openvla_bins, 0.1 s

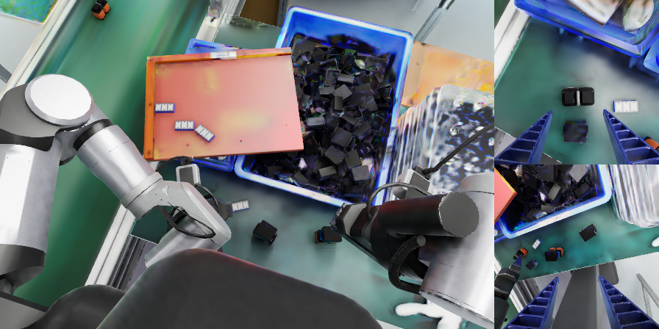R 174 123 565, -8 13 99, 81 59 -1, 57. L -104 98 777, -8 -12 99, 98 -17 5, 70. Camera 835, 0 -32 -95

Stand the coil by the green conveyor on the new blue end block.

128 128 128 128 128 128 143 128 125 133 132 127 128 174
